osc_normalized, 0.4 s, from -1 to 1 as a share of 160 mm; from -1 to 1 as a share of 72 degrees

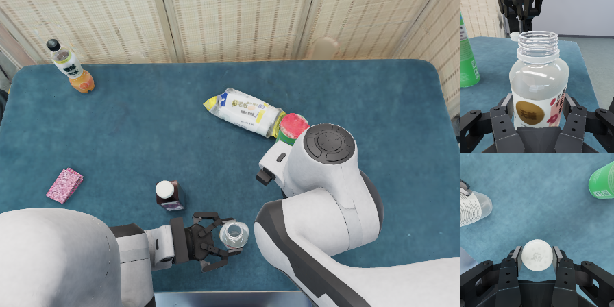R 377 -156 157, -1 0 -100, 76 -65 -1, 37. L 312 -21 98, 20 -93 -32, -98 -21 1, 58. Camera 202 -26 875, 39 1 -92, 0 -100 -2

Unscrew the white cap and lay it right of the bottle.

[-0.001, -0.011, -0.482, -0.001, 0.001, -0.053, 1.00, 0.002, 0.000, 0.000, 0.000, 0.000, 0.000, -0.15]
